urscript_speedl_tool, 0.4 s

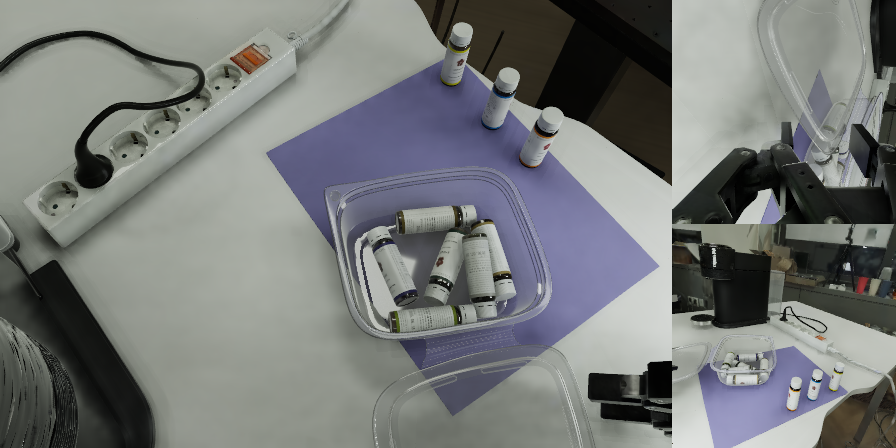R 222 504 100, -84 51 18, -50 -86 12, 47. Camera 555, 0 89 46, 100 0 0

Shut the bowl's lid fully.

speedl(in_tool([0.000, -0.017, 0.015, -0.01, 0.01, -0.01]), a=5)
rq_move(120)
